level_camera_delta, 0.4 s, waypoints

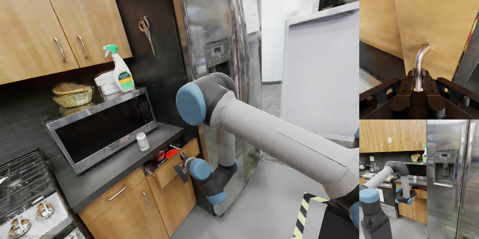R -89 578 713, -29 50 82, -40 -84 37, 10. Camera 483, -8 40 91, 98 20 0

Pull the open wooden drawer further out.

R576500431500500500490
